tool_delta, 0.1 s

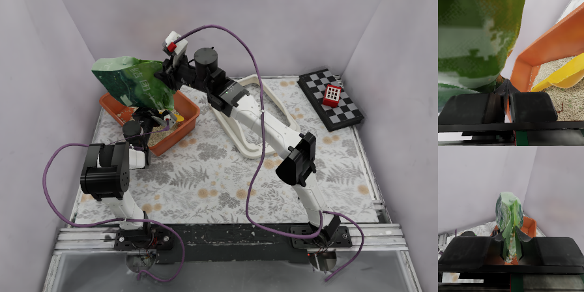R -188 549 583, -89 0 45, 45 -7 89, 13. L -285 758 640, 18 -6 98, 39 92 -2, 0. Camera 940, -1 86 51, 100 1 0

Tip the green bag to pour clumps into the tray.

R537491519507525502487 L480439506516506513500
